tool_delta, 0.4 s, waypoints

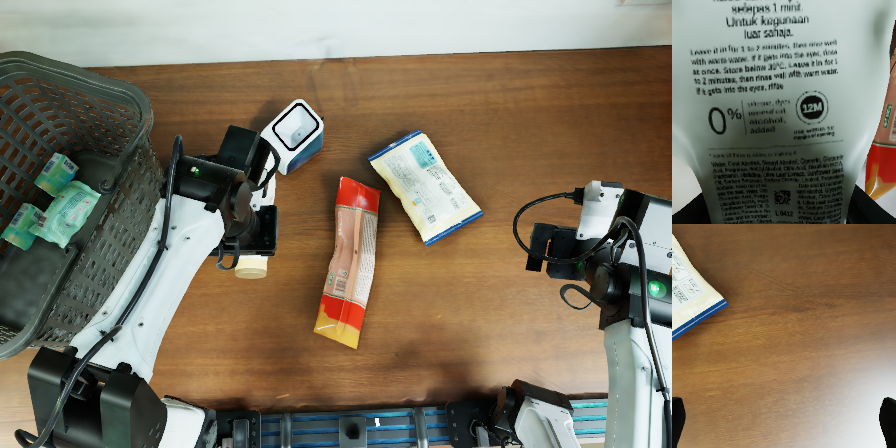R 344 705 246, 10 83 55, 99 -4 -12, 97. L -130 746 257, 6 100 7, 100 -6 -1, 49. Camera 919, 0 93 36, 100 0 0

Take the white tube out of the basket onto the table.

R500500500500500500500 L496530597490482493458
